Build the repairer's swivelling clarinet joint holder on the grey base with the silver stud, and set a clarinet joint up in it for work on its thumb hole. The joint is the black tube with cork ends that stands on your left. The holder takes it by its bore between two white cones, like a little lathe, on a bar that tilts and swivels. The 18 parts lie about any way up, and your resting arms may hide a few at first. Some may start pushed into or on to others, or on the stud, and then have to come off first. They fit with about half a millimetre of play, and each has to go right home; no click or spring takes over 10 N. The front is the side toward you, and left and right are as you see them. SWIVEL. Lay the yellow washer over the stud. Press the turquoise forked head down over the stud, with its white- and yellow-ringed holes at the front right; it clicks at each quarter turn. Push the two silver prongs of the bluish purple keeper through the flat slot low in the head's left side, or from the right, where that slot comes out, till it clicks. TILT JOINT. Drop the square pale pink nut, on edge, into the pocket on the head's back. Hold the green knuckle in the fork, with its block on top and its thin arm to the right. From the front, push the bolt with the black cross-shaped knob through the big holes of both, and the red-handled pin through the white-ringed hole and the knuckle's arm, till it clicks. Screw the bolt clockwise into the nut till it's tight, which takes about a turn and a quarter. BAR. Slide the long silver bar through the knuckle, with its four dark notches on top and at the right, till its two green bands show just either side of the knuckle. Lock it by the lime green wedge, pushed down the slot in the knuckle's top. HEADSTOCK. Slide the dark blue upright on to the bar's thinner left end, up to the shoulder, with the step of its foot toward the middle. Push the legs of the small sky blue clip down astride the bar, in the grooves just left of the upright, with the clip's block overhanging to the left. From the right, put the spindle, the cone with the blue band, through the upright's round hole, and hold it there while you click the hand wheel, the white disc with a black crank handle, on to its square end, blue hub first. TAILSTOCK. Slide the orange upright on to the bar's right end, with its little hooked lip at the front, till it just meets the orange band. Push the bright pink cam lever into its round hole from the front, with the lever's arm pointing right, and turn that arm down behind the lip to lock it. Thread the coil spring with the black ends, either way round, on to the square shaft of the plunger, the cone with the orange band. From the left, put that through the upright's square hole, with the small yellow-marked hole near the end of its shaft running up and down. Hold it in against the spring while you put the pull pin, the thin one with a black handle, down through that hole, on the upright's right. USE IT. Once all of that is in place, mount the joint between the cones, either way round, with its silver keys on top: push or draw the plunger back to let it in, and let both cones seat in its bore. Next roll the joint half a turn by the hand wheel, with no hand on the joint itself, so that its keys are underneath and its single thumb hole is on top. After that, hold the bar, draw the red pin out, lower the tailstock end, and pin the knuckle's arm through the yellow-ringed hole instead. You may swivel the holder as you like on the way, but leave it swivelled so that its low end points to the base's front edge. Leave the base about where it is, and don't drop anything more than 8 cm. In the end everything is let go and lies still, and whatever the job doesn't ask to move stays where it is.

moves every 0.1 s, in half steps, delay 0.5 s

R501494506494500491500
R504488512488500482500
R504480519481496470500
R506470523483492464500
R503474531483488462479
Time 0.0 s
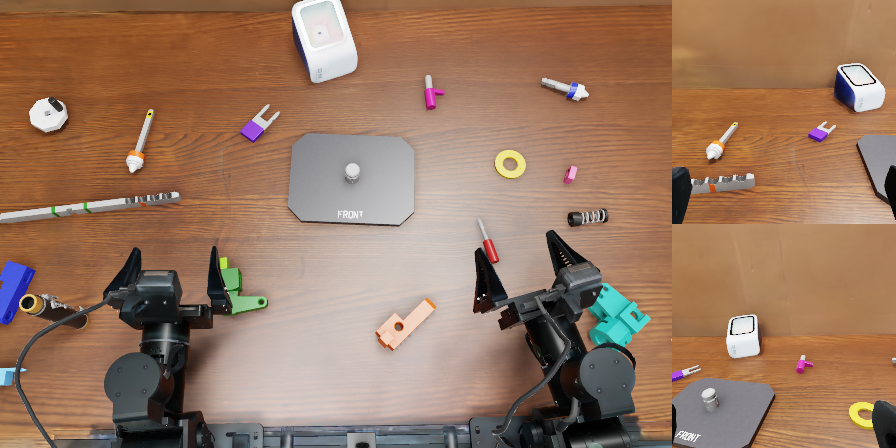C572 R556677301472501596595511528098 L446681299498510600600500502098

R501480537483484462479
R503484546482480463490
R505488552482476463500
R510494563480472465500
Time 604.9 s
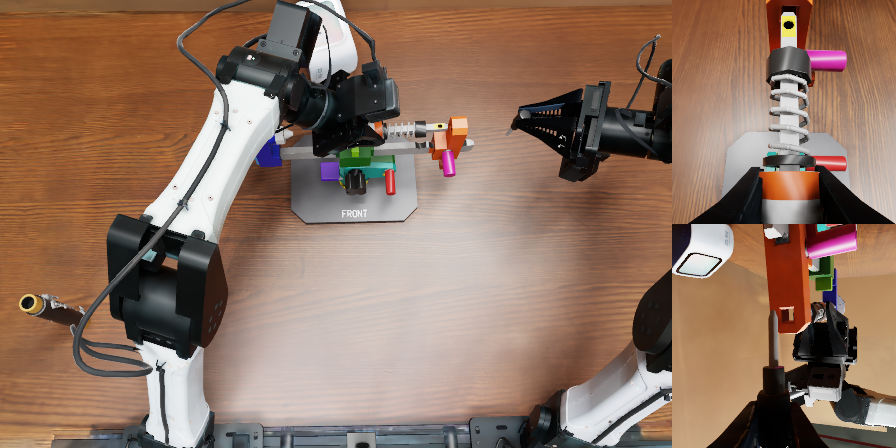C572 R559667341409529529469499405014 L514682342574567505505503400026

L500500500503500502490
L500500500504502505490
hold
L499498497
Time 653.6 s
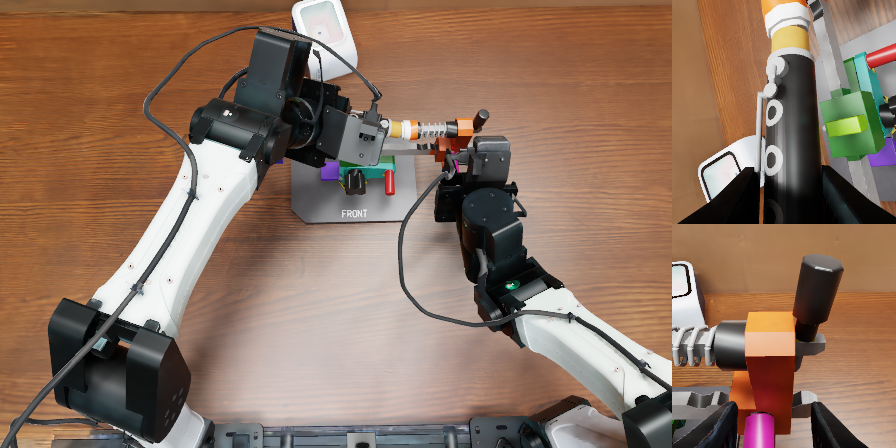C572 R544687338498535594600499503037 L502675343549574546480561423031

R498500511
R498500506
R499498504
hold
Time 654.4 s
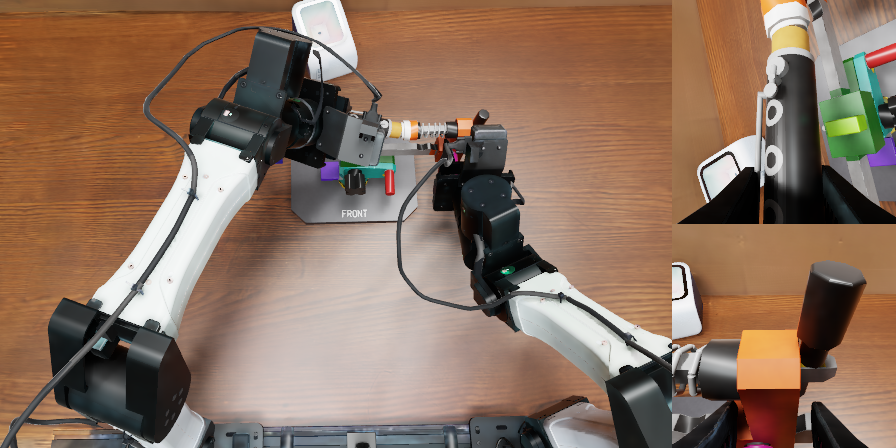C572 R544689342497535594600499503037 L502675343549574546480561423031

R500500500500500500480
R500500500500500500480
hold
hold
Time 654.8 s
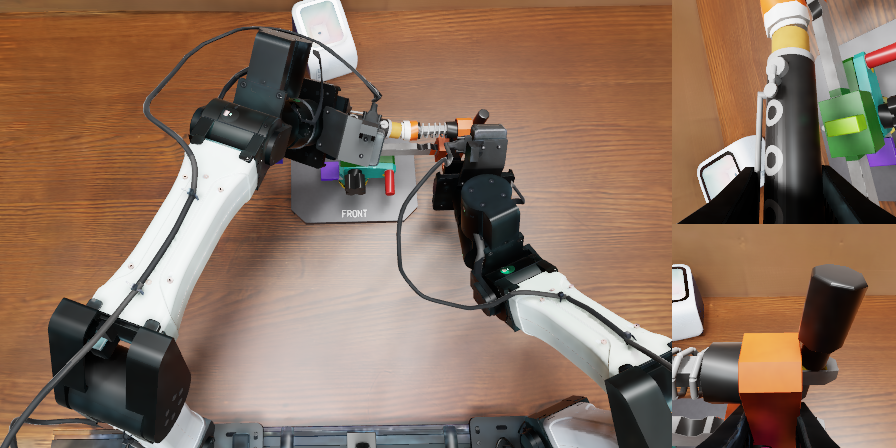C572 R543688342497534594600500503021 L502675343549574546480561423031

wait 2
R487500498500494500490 L515498496498504496490
R473500496499488502490 L529494493498508492490
R471500497499486502490 L532494493500508490490
R472498498499488502490 L537494492498508489490
R471498497499486502490 L543494491497510486490
R469498496499486502490 L550494488497510483490
R466500496499484502490 L552496487498512482490
R462500496499482502490 L553498486496512481490
R460500495499480502490 L555498484496514478490
R456500494499480502490 L557498481495514475490
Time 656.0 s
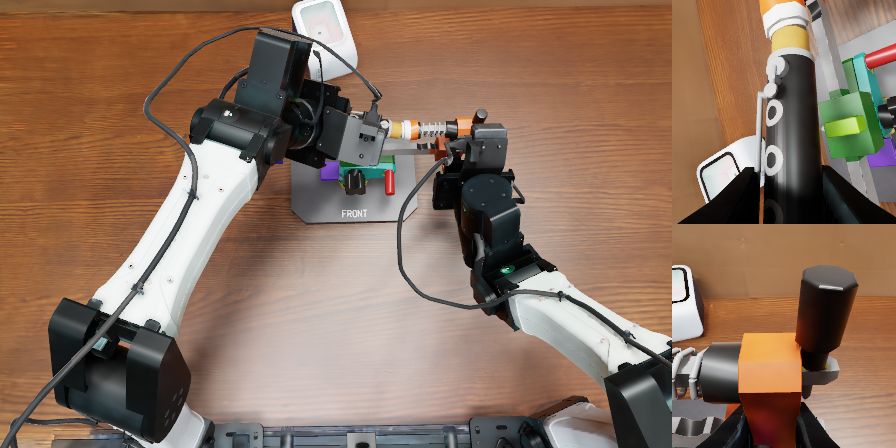C572 R543688342497534594600500503021 L502675343550574546480561423031

R456500494499480502490 L552498480495514479490
R454500493498478503490 L552496477495514479490
R450498492498476503490 L556492478497516476490
R450498492499476504490 L553492476496516478490
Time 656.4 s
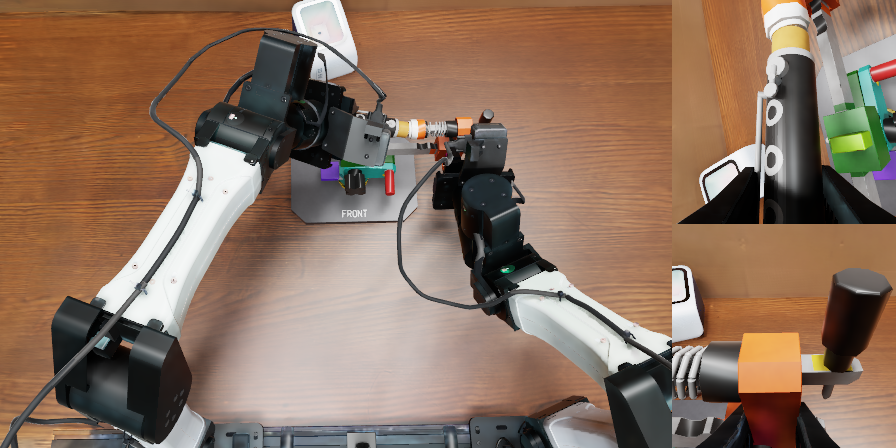C572 R543688342497534594600500504021 L504675343552572546482562424031

R447498493499476504490 L554492474494516477490
R444498490499474504490 L557490474495518475490
R445498492498474503490 L555490472497518476490
R445498492498474503490 L551488472496518481490
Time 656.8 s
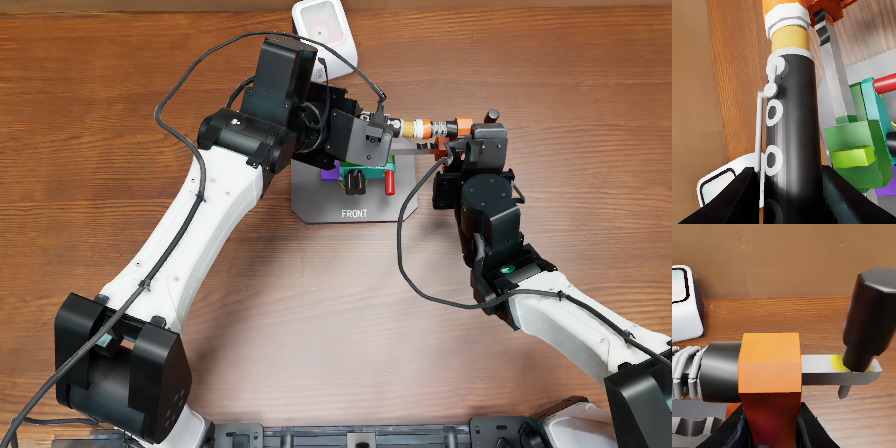C572 R543688342497534594600500504021 L506676343556569546485563424031

R444496490499474504490 L548484472495518482490
R442496492499474504490 L548482472497518483490
R442496492499474504490 L548482472497518483490
R441496491499474504490 L548482472497518483490
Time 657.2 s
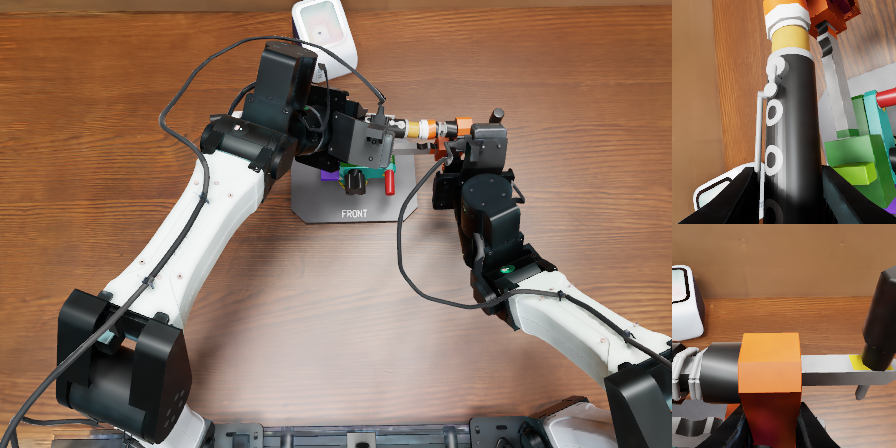C572 R543688343497534594600500504021 L508678344559566546488564424031

R441496491499474504490 L548482472497520483490
R442496492499474504490 L548482472497520483490
R442496492499474504490 L548480472499520484490
R442496492499474504490 L548484472498520482490
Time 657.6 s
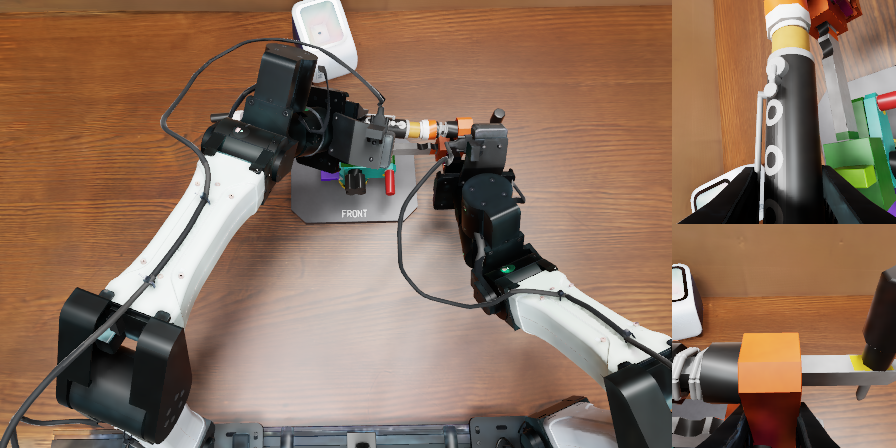C572 R544689343497534594600500503021 L508678344560566546489564424031

R444496490499474504490 L546486471497518479490
R441496491499474504490 L544488472497518476490
R441494491499474504490 L541488472497516476490
R441494491499474504490 L541488472497516476490
R441494491499472504490 L539486471497516476490
R441494491499474504490 L539486471497516476490
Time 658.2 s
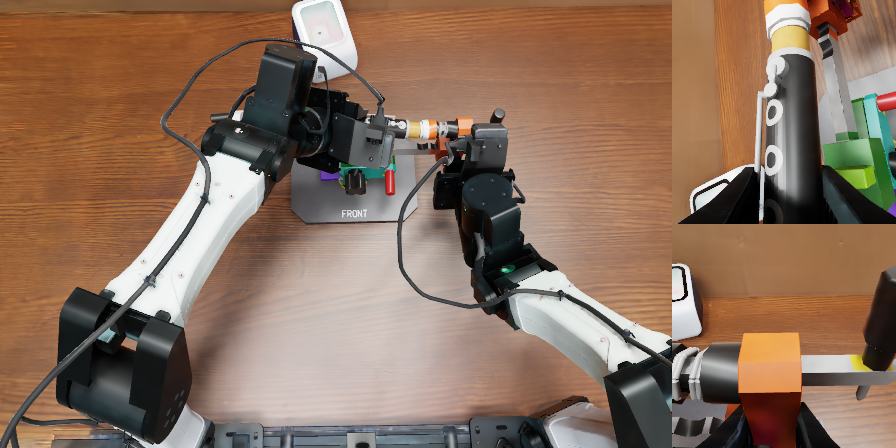C572 R544689343497534594600499503021 L508678344560565546490564424031

R441494491499472504490 L539486471496516478490
R441494491499472504490 L538486470497516479490
R441494491499472504490 L538488470497518479490
R441494491499474504490 L536486472498518482490
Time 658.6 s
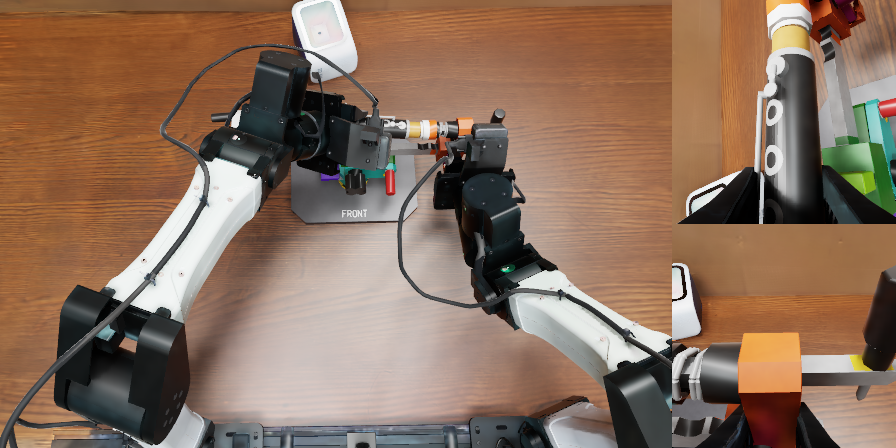C572 R544689343497534594600499503021 L508680344564561547494564424031

R441494491499472504490 L536484472499518484490
R441494491499472504490 L536482472499518487490
R441494491499474504490 L536482472499518487490
R441494491499474504490 L538482473499518487490
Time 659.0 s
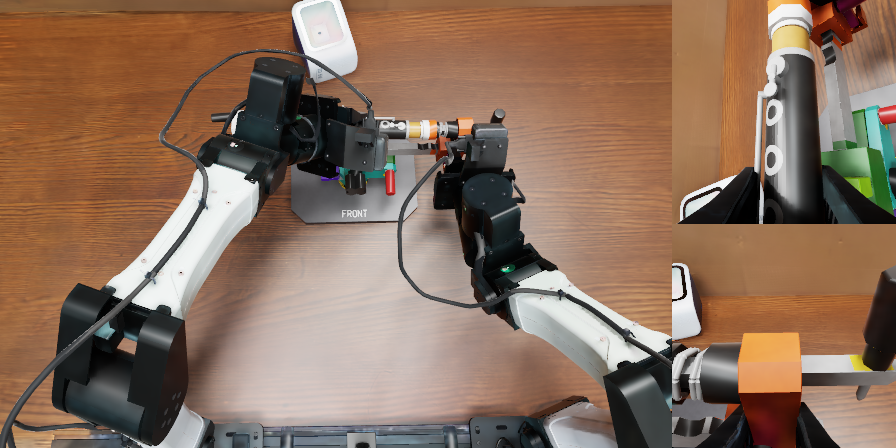C572 R544689343497534594600499503021 L508681344567558547498564423031

R441494491499474504490 L538482473499518487490
R441494491499474504490 L536482472499518487490
R441494491499474504490 L538482473499518487490
R441494491499474504490 L539480471501518488490
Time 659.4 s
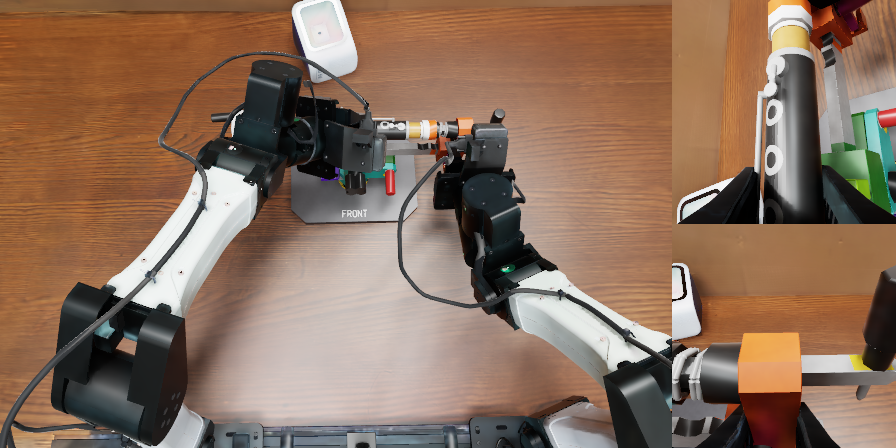C572 R544689343497534594600499503021 L508681343568557547499564423031

R441494491499474504490 L540480469500518490490
R441494491499474504490 L541478468500516490490
R441494491499474504490 L541478468501516491490
R441494491499474504490 L541478468500516493490
R441494491499474504490 L540478469501516491490
R444494490499474504490 L543478469501516491490
R444496490499474504490 L543480469501518491490
R444496490499474504490 L543480469501518491490
R444496490499474504490 L543480469500518490490
R444496490499474504490 L543480469500518490490
R444496490499474504490 L543480469501518491490
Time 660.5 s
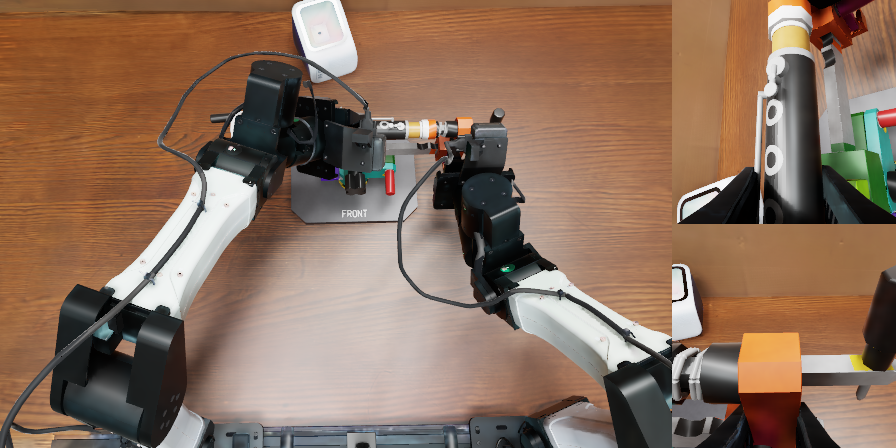C572 R544689343497534594600500503021 L508681343567557547500564423031

R450496492499476504490 L534482472500518490490
R454496493499478504490 L527484475500518490490
R460496495501482503490 L517484478500516490490
R467496495501484503490 L511486481498514492490
R472498495501486503490 L505488482500512493490
R476498496501488503490 L503488485502510494490
R482498498501492503490 L499488487502508497490
R487498498501494503490 L498488489502506497490
R489498498 L500488490502506497490
R494498498499496502490 L497488493502504497490
R500498500500500500490 L495490497503504499490
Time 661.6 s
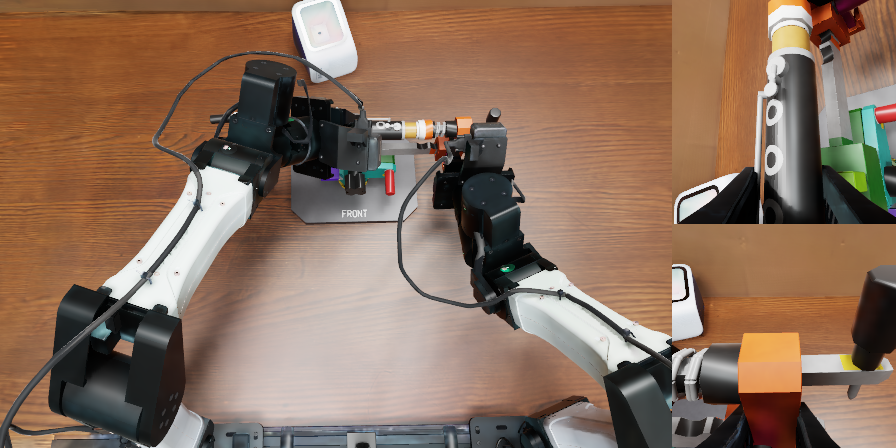C572 R543688343497534594600499504021 L506681343568557546500563422031

R500498500 L496490495
R504498501502502501490 L497490498503502499490
R509498501500504500490 L496490499
R509498501 L498490499
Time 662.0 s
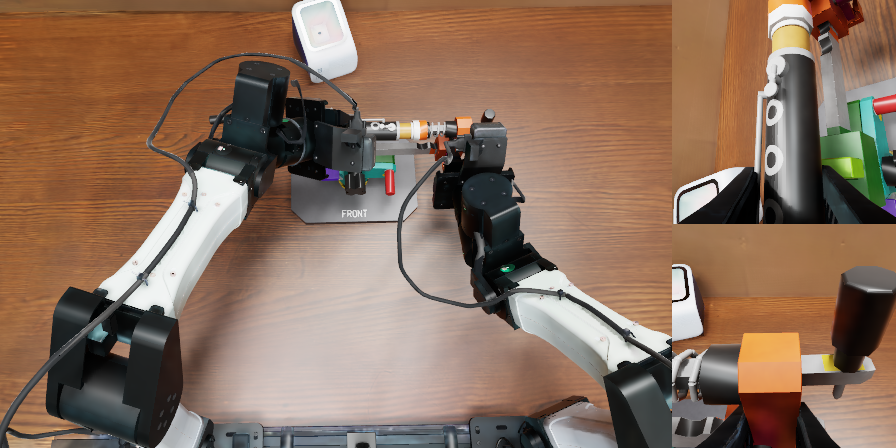C572 R543688343497534594600499504021 L505681343568557547500563422031

R509498501 L499490497
R507498500 L499490497
R507498500 L499490497
R507498500 L499490497
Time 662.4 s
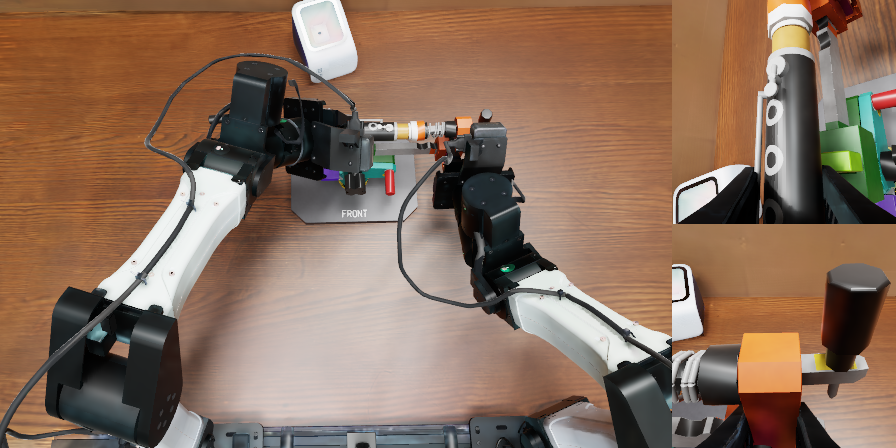C572 R543688343497534594600499504021 L504682343567558547500563422031

R507498500 L499490497
R507498500 L499492497
R507498500 L501492498
R506498499 L501492498
L500492500
L500494500
L500496500
L500494500
L500496500
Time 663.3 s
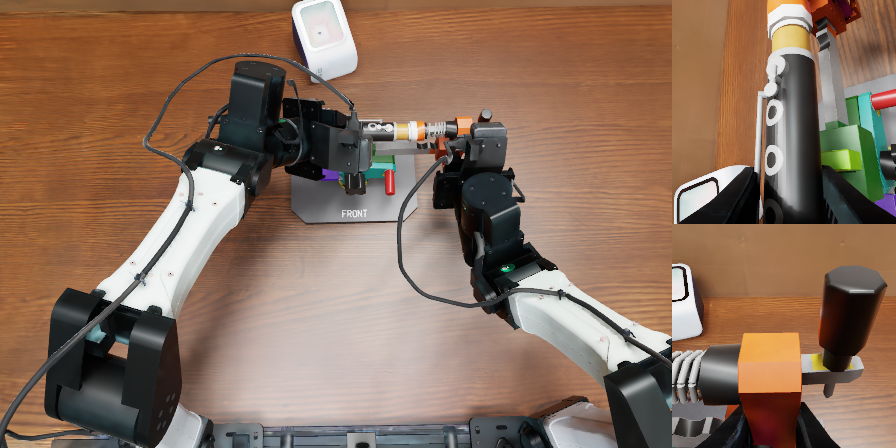C572 R543689343497534594600499504021 L504681343568557546500563422031

hold
hold
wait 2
L499498502500500500522
L499498502500500500522
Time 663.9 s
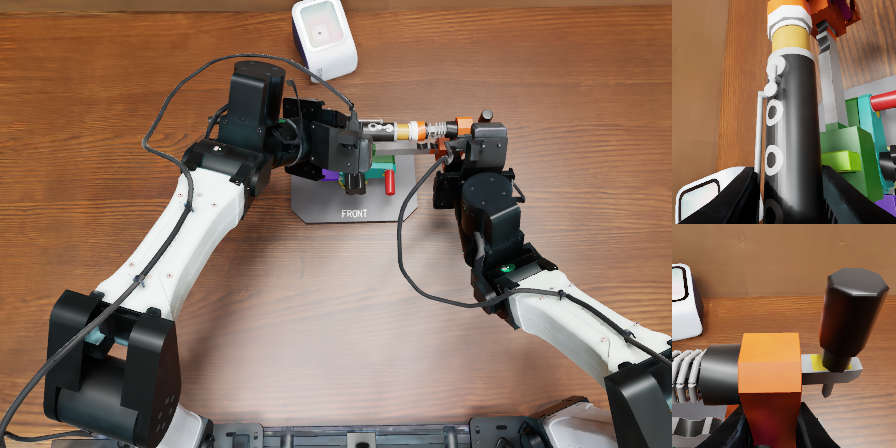C572 R543688343497534594600499504021 L504681343568557546499563423031

L499498502500500500519
R502504501 L498508503
R502506501 L497512505
R502506501 L497514505
R502506501 L497512505
R502506501 L497512505
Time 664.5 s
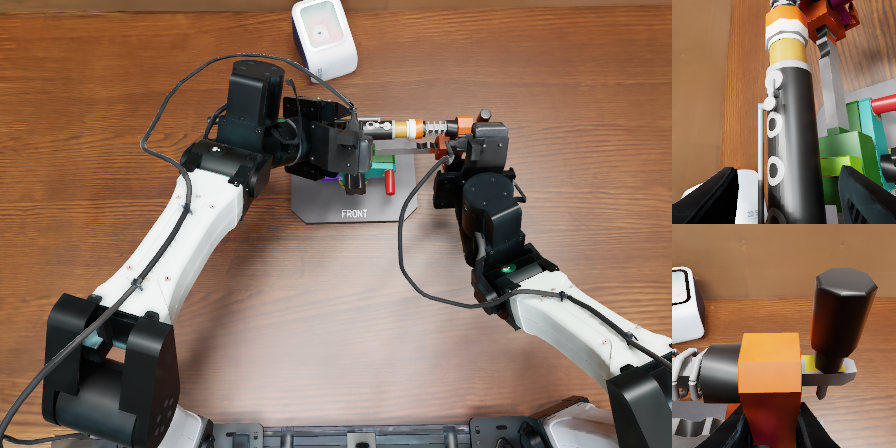C572 R543688343496534594600500504021 L504679342569556546499564424051

R503506499 L497512505
R502504501 L497512505
R502506501 L499510504
R502504501 L499510504
R503504499 L499508504
R503504499
R503504499
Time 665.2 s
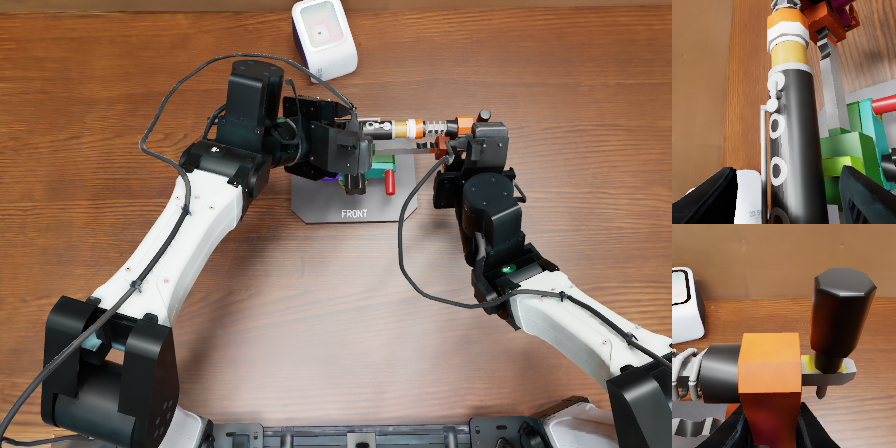C572 R543688343496534594600500504021 L504679342569556546499565424052

R503504499 L502496501
L500496500
L500496500
L500496500
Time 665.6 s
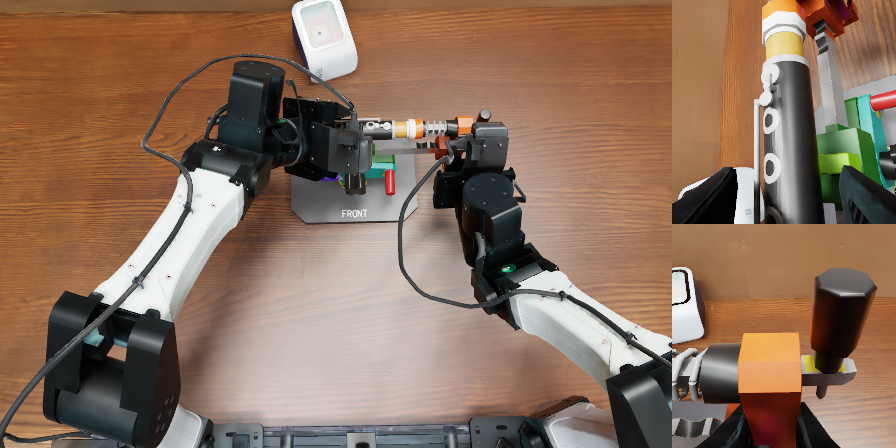C572 R543688343496534594600500504021 L504681342568557546499564423052

L500496500
L500496500
L500496500
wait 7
L491482489502500497500
L480468476
L463448455506500495500
L454432440510502492500
L439450441508504496500
L429478451504506501500
L445504467501508503500
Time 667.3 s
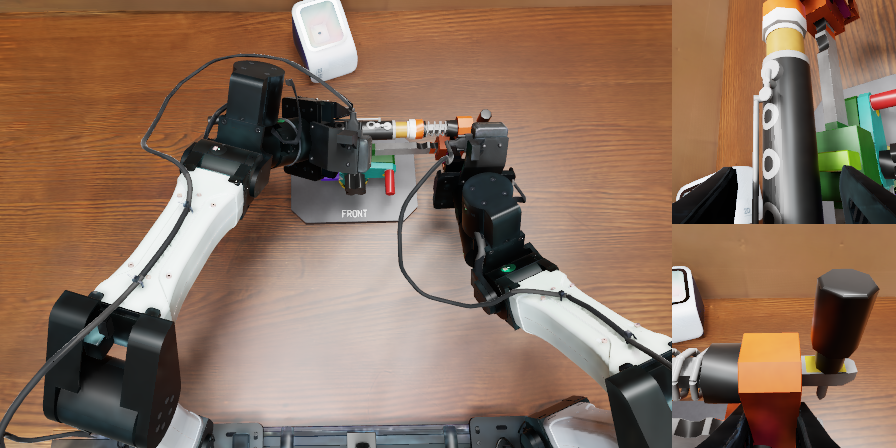C572 R543688343497534594600500504021 L503681342568557546500563422052

L445516474499510504489
L440518478499512504488
L445510484502512504494
L444500486506512502500
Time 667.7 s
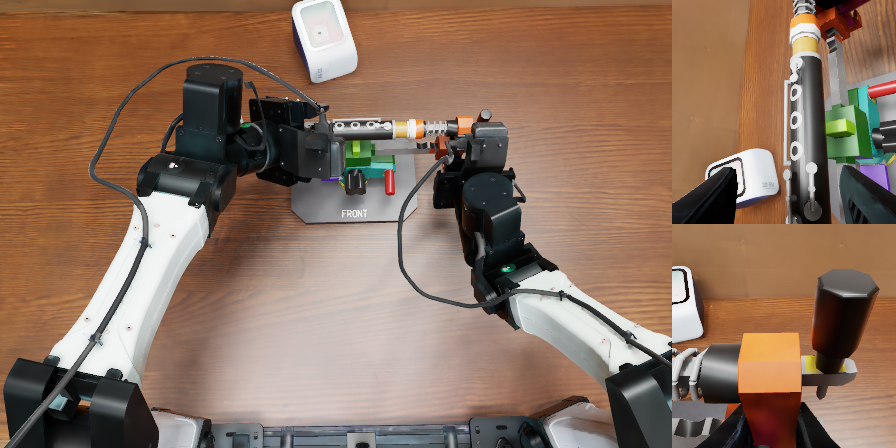C572 R543688343497534594600500504021 L493669337568553551504566425052

L440494488509514501500
L448492494510512500500
L448490494511512498500
L443494488508512496500
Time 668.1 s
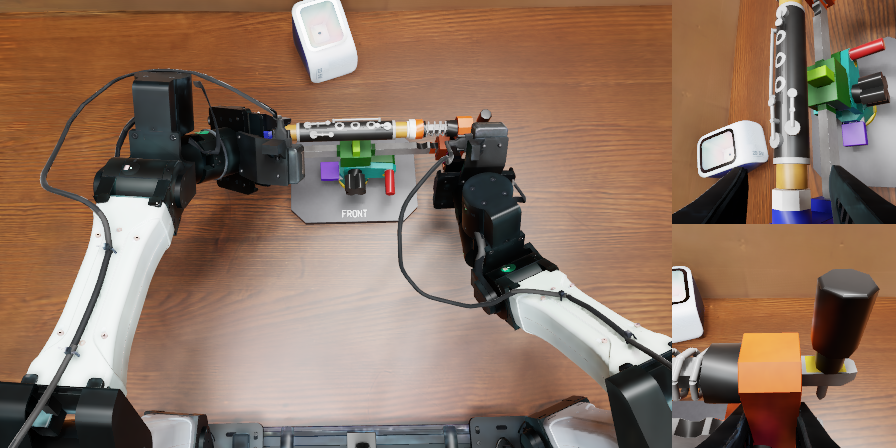C572 R543688343497534594600500504021 L481671334566557549503563422041

L448494491508510496500
L446492494513510495500
L442494492513510492500
L448496494512508493500
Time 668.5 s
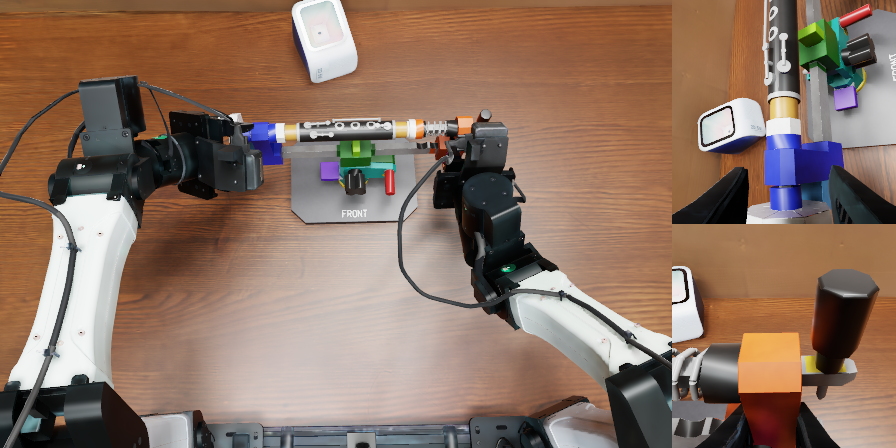C572 R543688343497534594600500504021 L470671332566557548502563422041

L468514507513508495500
L486528517511510495500
L489538519506508495500
L489542517503506495500
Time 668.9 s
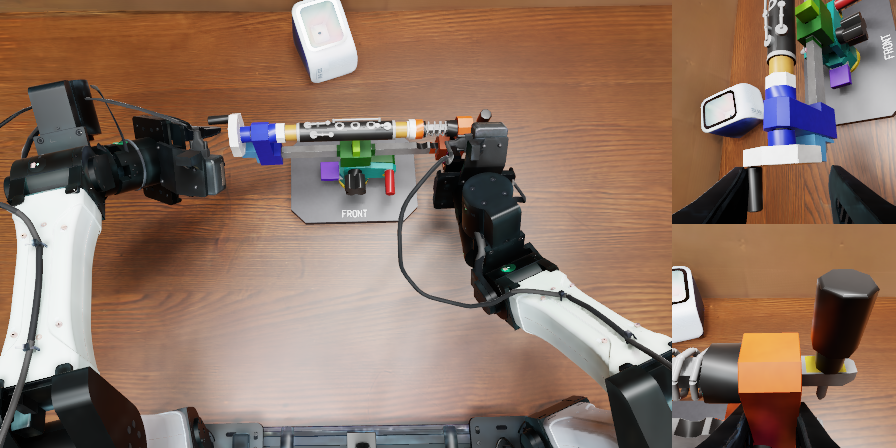C572 R543688343497534594600500504021 L459671330567556549504563423041

L496526509505506496500
L502526504502506497500
L507528505502506497500
L505532506501504496500
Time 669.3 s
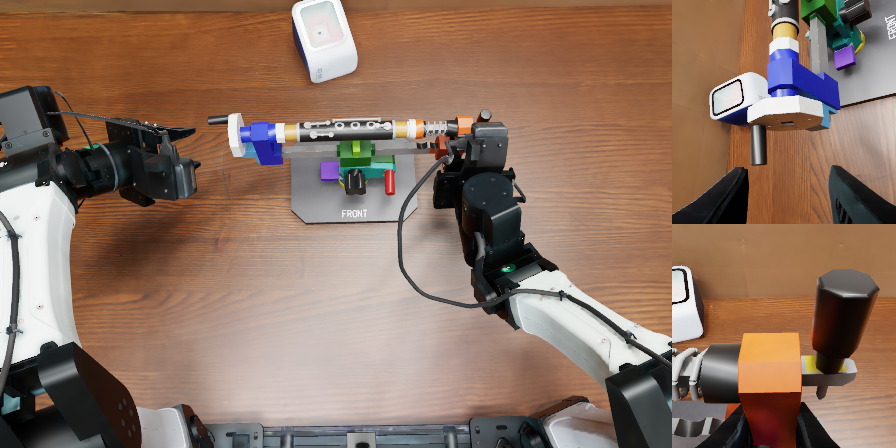C572 R543688343497534594600500504021 L451673332568553550504566425041

L508534503498504496500
L508538498496504495500
L511540498495504494500
L512542496495504494500
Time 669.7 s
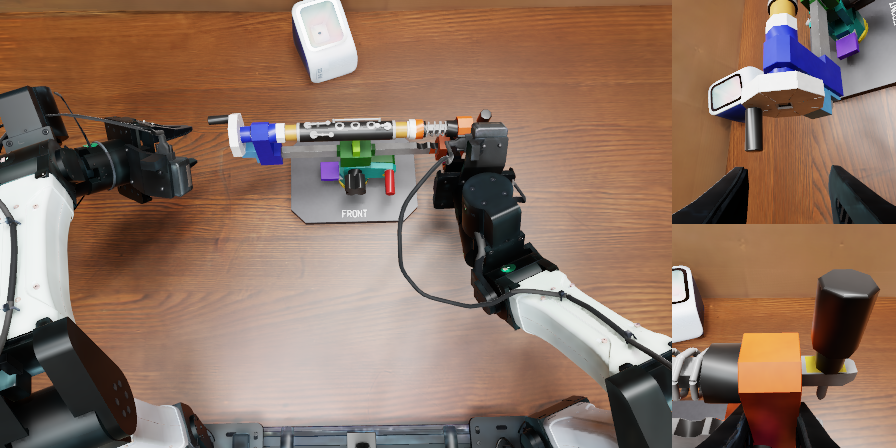C572 R543688343497534594600500504021 L450676334569552551503568427041

L513536492493504493500
L514530490493504493500
L514526490495504494500
L514526490495504494500
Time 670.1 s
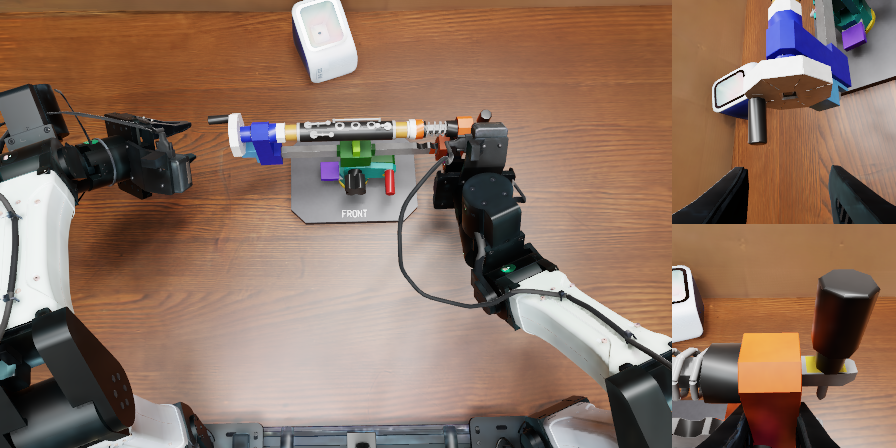C572 R543688343497534594600500504021 L449677336568551552502570428041

L514526490495504494500
L515526489495504494500
L511520491495504494500
L509510494
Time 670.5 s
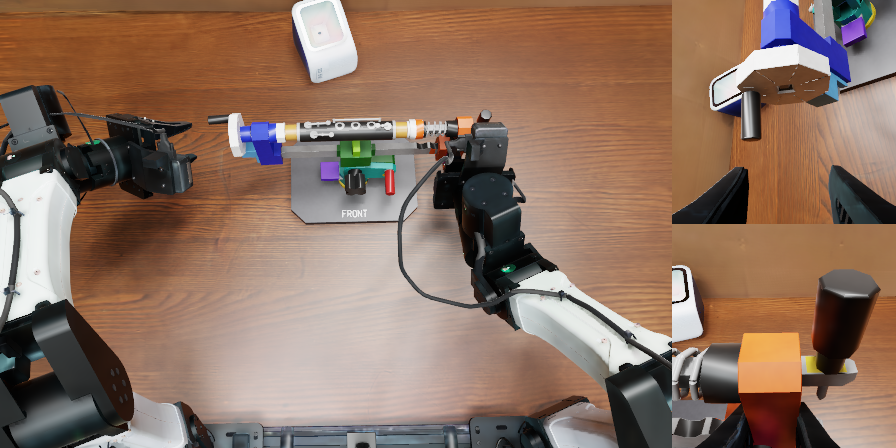C572 R543688343497534594600500504021 L448679337568551552502570428041

L507504497
L507502497
hold
hold
hold
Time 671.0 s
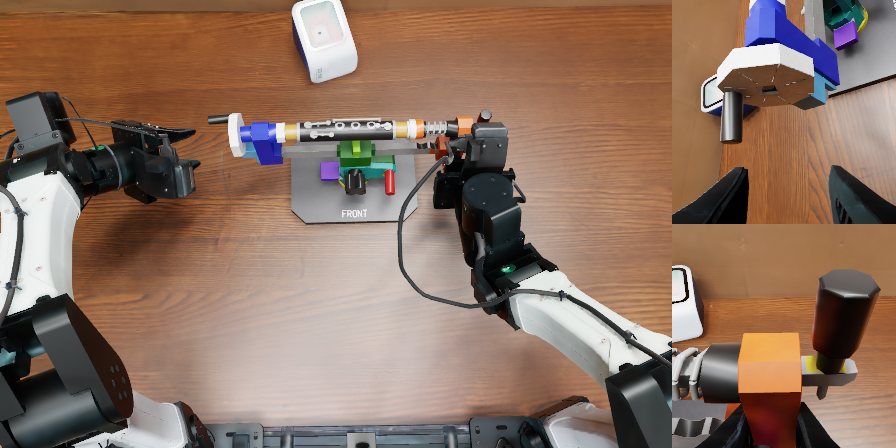C572 R543688343497534594600500504021 L449682336570551550504568426041

hold
L503490509
L509482518
L512472525501498503500
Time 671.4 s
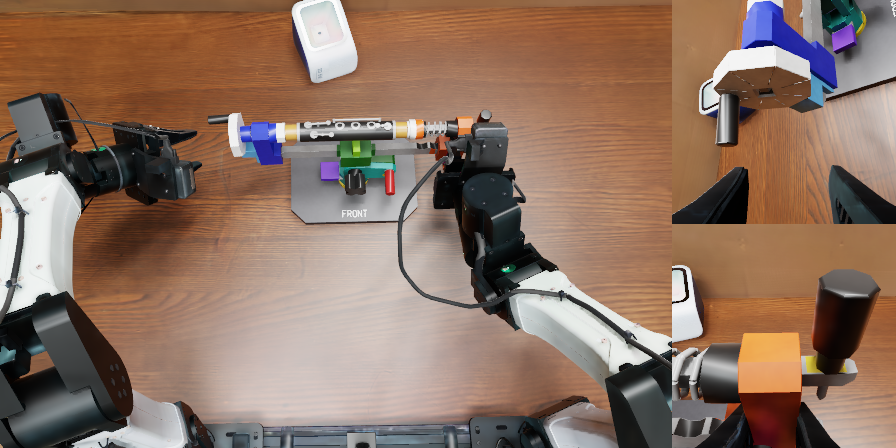C572 R544688343497534594600500504021 L450682336571550550504567426041

L511460534
L507454539502494504500
L505454539502492504500
L508474537501492503500
L510486536501494503500
L509496530501494503500
L504494527501494503500
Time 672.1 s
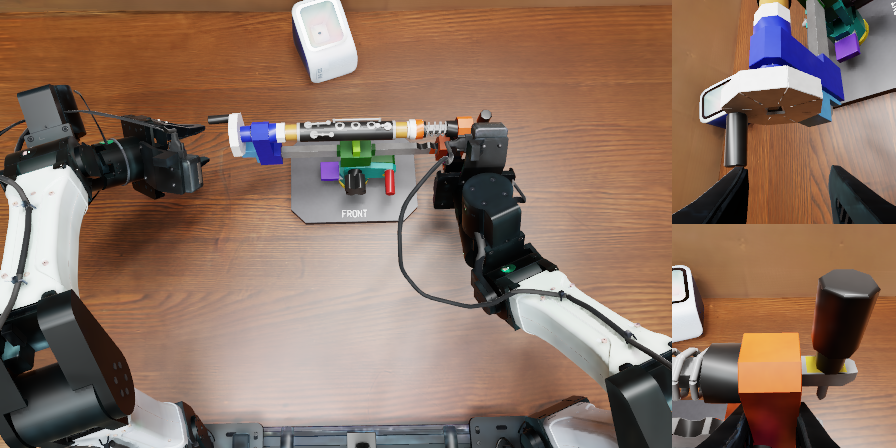C572 R544688343497534594600500504021 L453680338572550548503567426041

L501492523501494503500
L503496521501494503500
L504498522501494503500
L504498519501494503500
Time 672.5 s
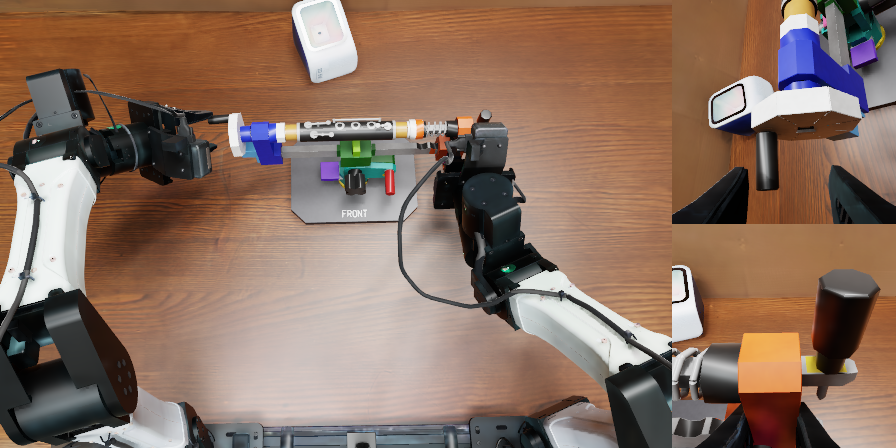C572 R544688343497534594600500504021 L456678341572550549503567426041

L501502516498494503500
L501504513498494503500
L499504512498496503500
L498502511
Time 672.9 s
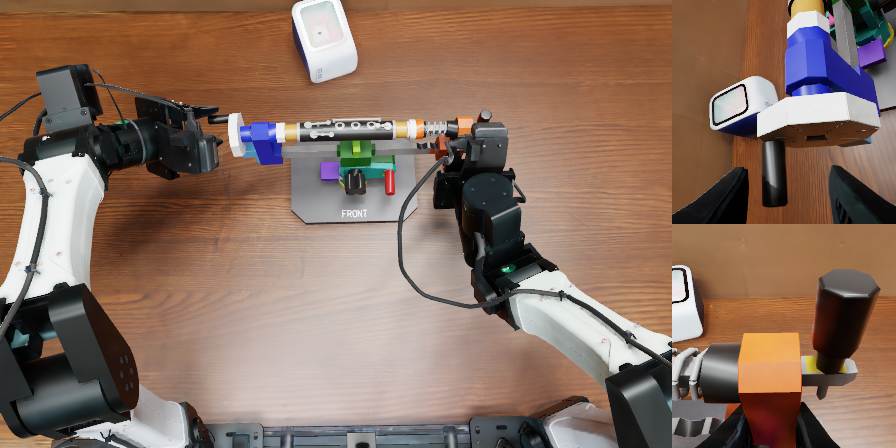C572 R544688343497534594600500504021 L457679343571550549503568427041

L496502509
L494498508
L494496508
L494496508
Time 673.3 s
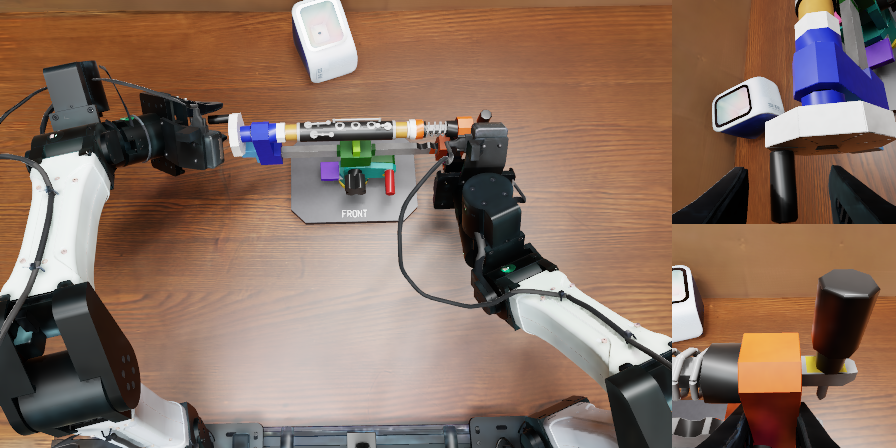C572 R544688343497534594600500504021 L459679345571550550503568427041

L495494507
L497494508
L498492506
L498492506
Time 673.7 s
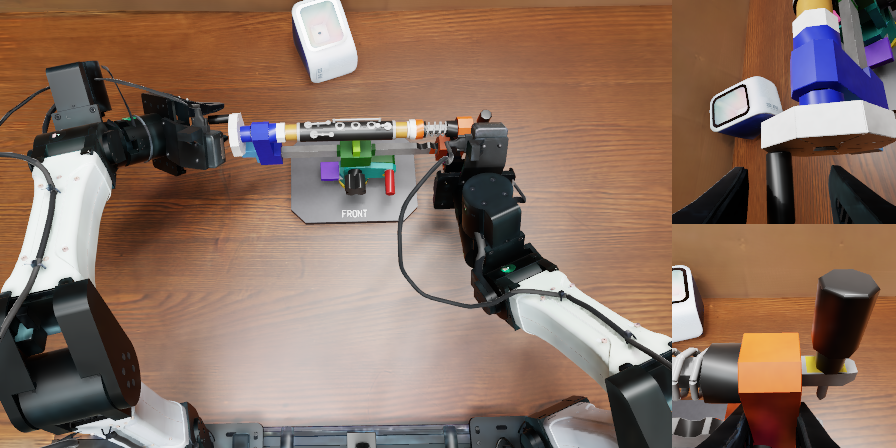C572 R544688343497534594600500504021 L459680345571550550503568427041

L499494504
L499496502
hold
hold
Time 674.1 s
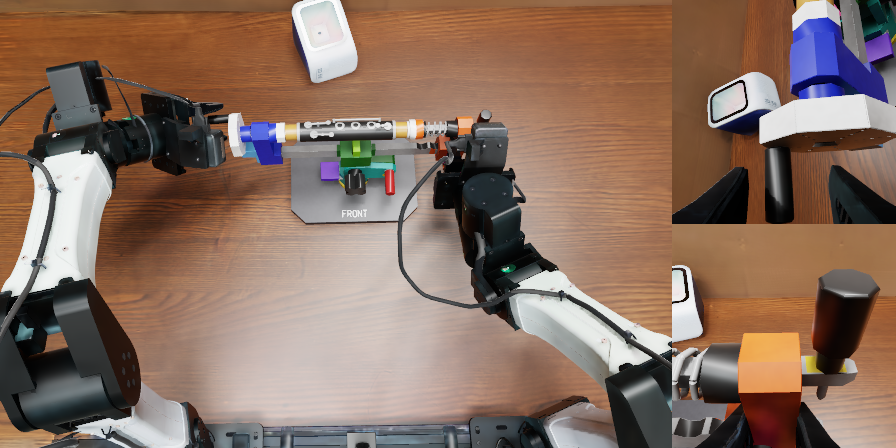C572 R544688343497534594600500504021 L458680345570552550504567426041

hold
L501500498500500500460
L501500498500500500460
L501500498500500500485
